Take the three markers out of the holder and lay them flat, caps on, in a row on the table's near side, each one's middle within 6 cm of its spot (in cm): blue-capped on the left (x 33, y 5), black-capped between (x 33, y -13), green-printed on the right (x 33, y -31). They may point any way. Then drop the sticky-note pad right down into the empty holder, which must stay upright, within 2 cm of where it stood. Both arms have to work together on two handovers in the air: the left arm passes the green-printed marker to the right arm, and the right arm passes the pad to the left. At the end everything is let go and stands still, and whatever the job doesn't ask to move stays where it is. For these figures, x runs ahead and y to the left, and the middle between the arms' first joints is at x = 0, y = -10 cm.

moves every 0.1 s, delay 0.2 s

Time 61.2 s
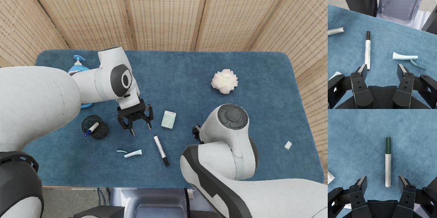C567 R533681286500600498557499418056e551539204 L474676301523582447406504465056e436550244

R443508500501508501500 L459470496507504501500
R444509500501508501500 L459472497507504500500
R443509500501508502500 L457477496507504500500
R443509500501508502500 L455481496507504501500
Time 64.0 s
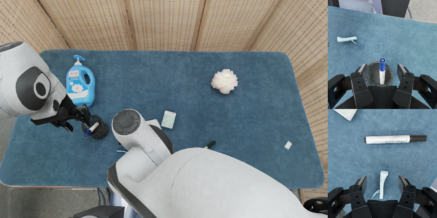C567 R476687285500600500537500407056e535545224 L422664300516594470403510480056e426540218

hold
hold
hold
hold
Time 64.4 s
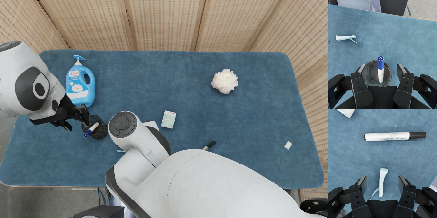C567 R475687284500600500537500407056e535545224 L421664300516594471402510481056e426540218

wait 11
R501503500500500500490 L501503499500501501478
R500507499500500500490 L501505499500501501478
R498514498500501500491 L503511498501502502479
R497520497 L504516497501503503495
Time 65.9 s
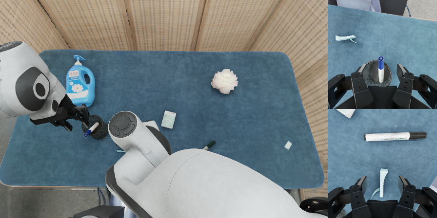C567 R475687284501600500537500407046e534546225 L421664300515595471402510482036e426540218

R495525497 L505521496501503503500
R494527498 L506523496500503503500
R493524498 L505521497500502502500
R493521499 L504519498
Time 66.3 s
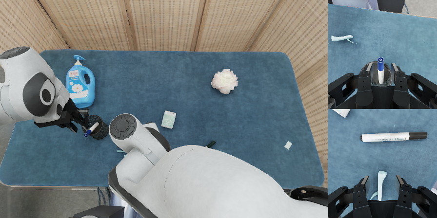C567 R476692283502600499536499407046e533547228 L422668299512595472401508485034e426540218

R493516499 L503518500
R493513500 L502517501
R493511500 L502517501
R493510500 L502517502
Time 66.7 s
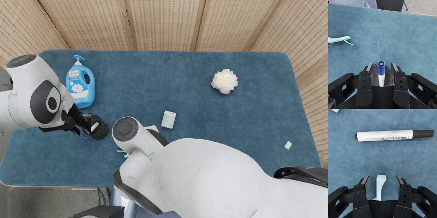C567 R476698283502600499536498407046e531550232 L423672297511596473401507486034e426540218

R493510500 L502517502
R493510499 L503517502
R493507499 L503514503
R493505499 L503512503
